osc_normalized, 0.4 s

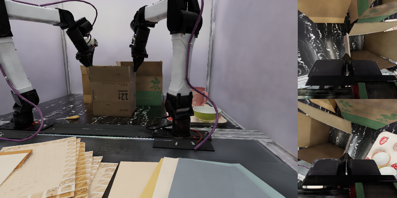R 277 -89 230, 45 32 -83, 36 -92 -16, 0. L 276 145 231, 54 -23 -81, -10 -97 21, 0. Camera -557 -257 250, 97 12 -20, 12 -99 0

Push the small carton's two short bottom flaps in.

[0.028, 0.287, -0.084, -0.019, 0.017, 0.061, 1.00, 0.023, -0.314, -0.081, 0.007, 0.056, -0.076, 1.00]
